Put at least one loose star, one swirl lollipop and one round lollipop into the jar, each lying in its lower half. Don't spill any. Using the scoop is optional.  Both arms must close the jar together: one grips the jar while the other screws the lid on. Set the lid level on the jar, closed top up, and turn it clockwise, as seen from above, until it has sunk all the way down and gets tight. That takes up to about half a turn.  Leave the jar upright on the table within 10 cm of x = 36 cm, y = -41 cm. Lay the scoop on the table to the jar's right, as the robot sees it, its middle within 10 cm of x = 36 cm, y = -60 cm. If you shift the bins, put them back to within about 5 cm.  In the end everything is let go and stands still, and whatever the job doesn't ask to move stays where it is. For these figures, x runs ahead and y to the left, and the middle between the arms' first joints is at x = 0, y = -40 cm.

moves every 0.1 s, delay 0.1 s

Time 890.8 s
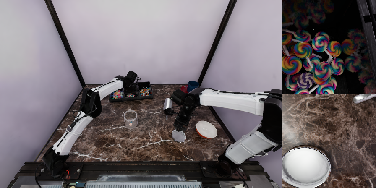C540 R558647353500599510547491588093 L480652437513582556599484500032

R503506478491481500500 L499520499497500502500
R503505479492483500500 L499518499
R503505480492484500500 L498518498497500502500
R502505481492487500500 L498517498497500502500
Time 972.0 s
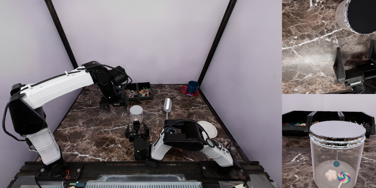C540 R490650358486501599599497514093 L468614355515598512599485497094

R510491500500503500500
R510491500500503500500
R508491500
R505494500
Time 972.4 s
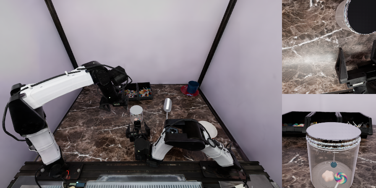C540 R492649358487501599599497513093 L468614355515598512599485497094

R503499500
R501503500
R500504500
R499503500
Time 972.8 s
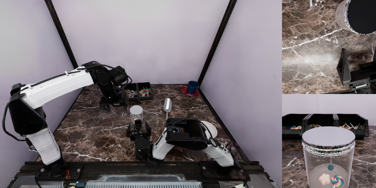C540 R493647358489501599599498511093 L468614355515598512599485497094

R499502500
R499502500
R499502500
R499502500
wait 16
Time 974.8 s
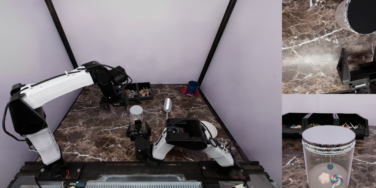C540 R493648358489501599599497511093 L468614355515598512599485497094

hold
hold
hold
hold
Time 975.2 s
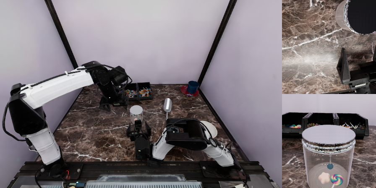C540 R493648358489501599599497511093 L468614355515598512599485497094

done
